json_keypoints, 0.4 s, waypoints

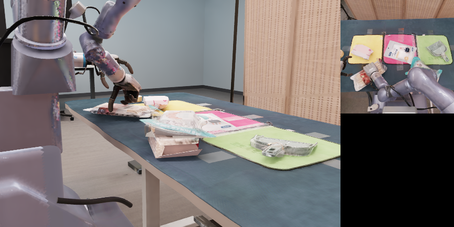R 283 227 33, -41 51 -76, 78 62 0, 93, tips -43 70 132, -52 152 134, -60 80 103, -62 71 73, -74 69 56. L 326 333 128, 40 -54 -74, 88 2 47, 103, tips 4 56 144, 13 150 149, 30 78 108, 41 74 87, 54 72 71. Camera -102 -858 246, 48 85 -20, 87 -49 0
{"right": {"points": [331.8, 165.9, 124.4, 238.6, 191.6, 33.7, 326.5, 262.0, 33.2], "thumb": [-43.0, 69.8, 132.0], "index": [-52.4, 151.8, 134.2], "middle": [-59.5, 80.5, 103.1], "ring": [-62.3, 70.7, 73.2], "little": [-74.3, 68.9, 55.7]}, "left": {"points": [277.9, 396.9, 216.9, 380.6, 333.8, 156.5, 271.9, 331.5, 99.1], "thumb": [4.2, 56.4, 143.9], "index": [12.8, 150.1, 149.2], "middle": [29.7, 78.3, 108.1], "ring": [41.4, 73.5, 87.2], "little": [54.4, 71.7, 70.7]}}

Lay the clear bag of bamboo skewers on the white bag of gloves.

{"right": {"points": [383.0, 70.5, 170.6, 325.7, 134.3, 80.3, 388.8, 156.2, 80.4]}}
